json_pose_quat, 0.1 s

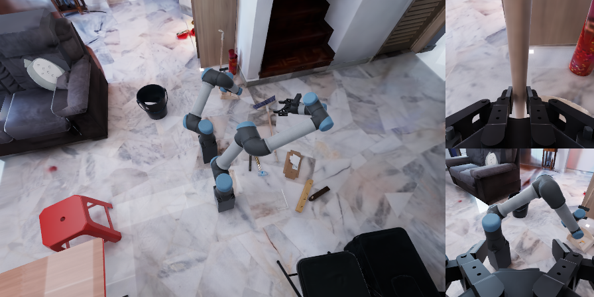R 450 32 840, -60 67 -43, 74 67 0, 85. L 355 1030 292, -9 80 -59, 100 6 -7, 17. Camera -175 -786 1945, 15 48 -86, 96 -29 0
{"right": {"position": [0.450, 0.032, 0.840], "rotation": [0.487, -0.344, -0.773, -0.217], "gripper": 0.085}, "left": {"position": [0.355, 1.030, 0.292], "rotation": [0.352, -0.624, -0.637, -0.287], "gripper": 0.017}}

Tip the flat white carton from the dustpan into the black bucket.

{"right": {"rotation": [0.486, -0.344, -0.774, -0.216]}, "left": {"position": [0.354, 1.031, 0.284], "rotation": [0.351, -0.623, -0.637, -0.287], "gripper": 0.056}}
